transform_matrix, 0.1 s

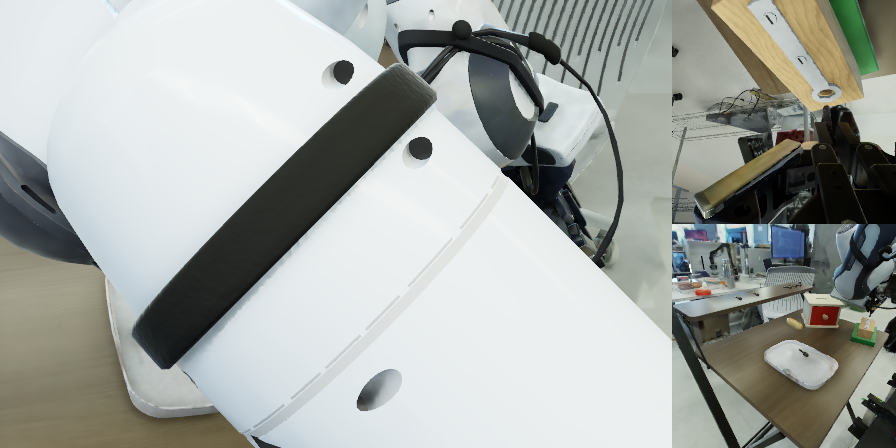R 550 -234 104, -9 -64 -76, 99 -14 0, 13. Camera -97 213 690, 74 -22 -63, -17 -98 15
matrix: 0.103 0.991 -0.089 0.550 0.752 -0.136 -0.645 -0.234 -0.651 0.000 -0.759 0.104; gripper: 0.013

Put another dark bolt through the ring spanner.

matrix: 0.100 0.991 -0.086 0.552 0.752 -0.132 -0.646 -0.234 -0.652 0.000 -0.758 0.093; gripper: 0.000
